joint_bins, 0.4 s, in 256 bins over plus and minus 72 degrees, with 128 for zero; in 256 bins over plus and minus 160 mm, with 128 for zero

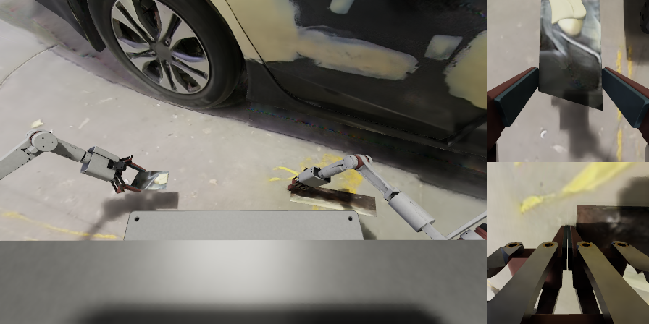R joints 123 -66 -137 -58 66 61 22, 498 -206 17, 9 43 -90, -16 -88 -44, 1. L joints -90 -44 117 -109 -66 71 64, 456 371 191, 1 -50 -87, -100 0 -1, 71. Torso joints 13. Base. Camera 115 1 958, 48 0 -88, 0 -100 0

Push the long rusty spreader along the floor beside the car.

127 132 130 127 131 128 125 8 128 128 128 128 128 128 128 98 128 128 128 128
